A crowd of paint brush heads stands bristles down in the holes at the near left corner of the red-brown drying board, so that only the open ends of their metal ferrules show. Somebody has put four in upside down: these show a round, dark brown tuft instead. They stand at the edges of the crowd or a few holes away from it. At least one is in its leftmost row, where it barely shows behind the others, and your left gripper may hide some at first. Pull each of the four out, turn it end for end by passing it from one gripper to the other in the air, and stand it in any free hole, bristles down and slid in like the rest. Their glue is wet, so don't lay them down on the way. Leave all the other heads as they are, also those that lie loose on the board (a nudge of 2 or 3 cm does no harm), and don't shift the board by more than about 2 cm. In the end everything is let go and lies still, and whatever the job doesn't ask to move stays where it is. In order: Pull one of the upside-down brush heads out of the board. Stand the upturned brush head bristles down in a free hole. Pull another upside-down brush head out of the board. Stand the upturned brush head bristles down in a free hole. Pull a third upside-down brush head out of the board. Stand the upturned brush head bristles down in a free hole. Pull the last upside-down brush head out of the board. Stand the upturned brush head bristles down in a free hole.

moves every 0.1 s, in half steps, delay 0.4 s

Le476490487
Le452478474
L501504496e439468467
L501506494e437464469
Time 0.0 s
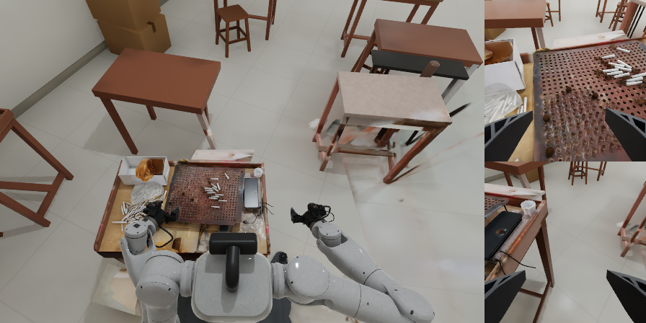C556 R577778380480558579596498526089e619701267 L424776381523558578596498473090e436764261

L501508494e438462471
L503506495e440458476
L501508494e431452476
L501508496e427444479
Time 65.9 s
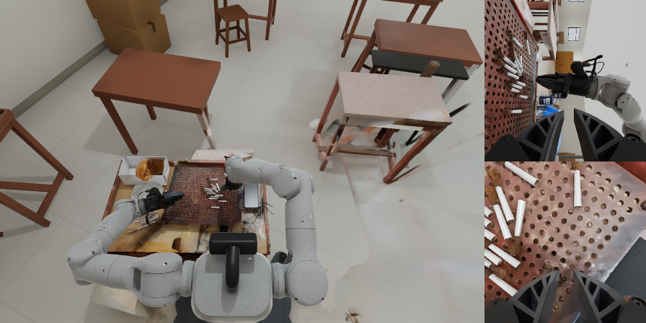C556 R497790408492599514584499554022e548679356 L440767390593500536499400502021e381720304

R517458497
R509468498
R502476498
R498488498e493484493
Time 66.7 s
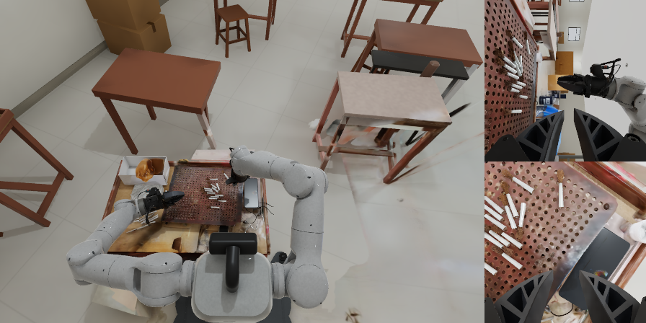C556 R503775408492599514584499554030e554669353 L440767390593500536499400502021e381720304

hold
hold
hold
hold
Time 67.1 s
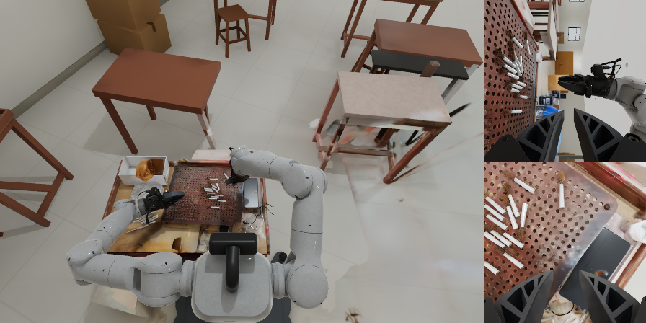C556 R503775408492599514584499554030e553668352 L440767390593500536499400502021e381720304

hold
hold
hold
hold
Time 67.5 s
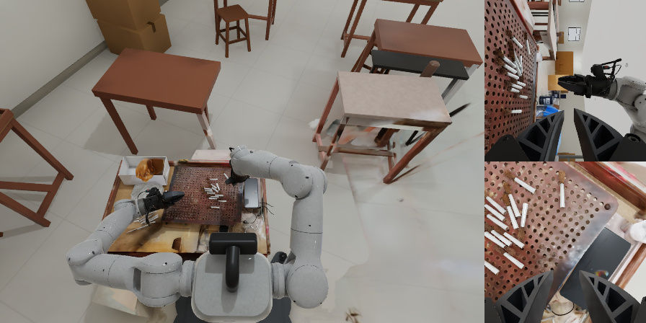C556 R503775408492599514584499554030e553668352 L440767390593500536499400502021e381720304

hold
hold
hold
hold
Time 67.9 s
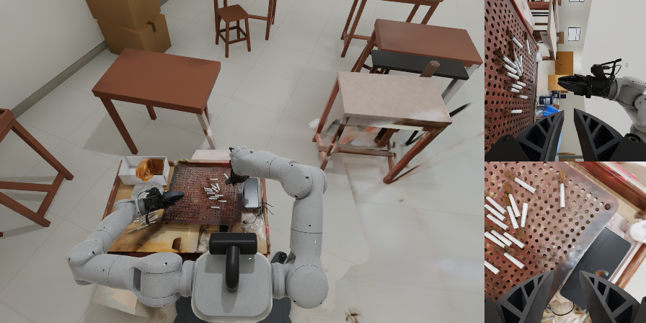C556 R502775408492599514584499554030e553668352 L440767390593500536499400502021e381720304

done
